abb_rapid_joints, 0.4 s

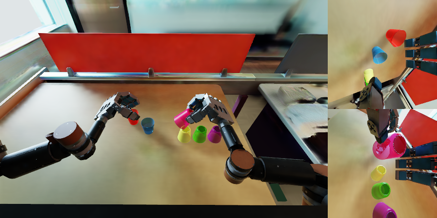R joints 143 -82 -1 86 -38 -76 -51, 578 -121 223, 4 59 -81, -87 41 26, 39, tips -98 -61 139, -111 -129 142, -72 -125 131, -45 -139 126. L joints -136 -74 -20 93 39 -60 60, 627 152 191, 2 -62 -78, 91 35 -25, 91, tips -102 50 143, -128 160 144, -98 174 142, -66 184 140. Torso joints 503. Base. Head 0 45. Camera 129 1 721, 71 0 -71, 0 -100 0
T_ROB_R: MoveAbsJ [142.6,-82.4,-0.8,85.9,-38.3,-75.8,-50.8], vmax, fine, tool0;
T_ROB_R: g_MoveTo 39.5;
T_ROB_R: Set_thumb [-98.4,-61.2,138.8];
T_ROB_R: Set_index [-111.1,-128.7,142.4];
T_ROB_R: Set_middle [-71.6,-124.8,130.5];
T_ROB_R: Set_ring [-45.0,-139.5,126.2];
T_ROB_L: MoveAbsJ [-135.7,-73.8,-19.7,93.3,38.7,-60.5,60.5], vmax, fine, tool0;
T_ROB_L: g_MoveTo 90.7;
T_ROB_L: Set_thumb [-102.0,50.4,143.1];
T_ROB_L: Set_index [-127.7,160.1,143.7];
T_ROB_L: Set_middle [-97.9,174.0,142.5];
T_ROB_L: Set_ring [-66.5,184.4,139.6];
Set_torso [503.4];
Set_base [0.0,0.0,0.0];
Set_head [0.0,45.0];

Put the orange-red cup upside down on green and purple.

T_ROB_R: MoveAbsJ [149.5,-82.3,-3.1,88.8,-30.8,-78.3,-70.9], vmax, fine, tool0;
T_ROB_R: g_MoveTo 38.4;
T_ROB_R: Set_thumb [-98.8,-61.2,138.7];
T_ROB_R: Set_index [-111.0,-128.6,142.3];
T_ROB_R: Set_middle [-71.9,-125.3,130.8];
T_ROB_R: Set_ring [-45.4,-140.1,126.6];
T_ROB_L: MoveAbsJ [-145.5,-75.2,-16.0,84.6,30.4,-55.8,77.7], vmax, fine, tool0;
T_ROB_L: g_MoveTo 93.3;
T_ROB_L: Set_thumb [-102.0,50.4,143.0];
T_ROB_L: Set_index [-127.6,160.0,143.7];
T_ROB_L: Set_middle [-97.8,174.0,142.5];
T_ROB_L: Set_ring [-66.4,184.2,139.5];
Set_head [0.0,44.9];
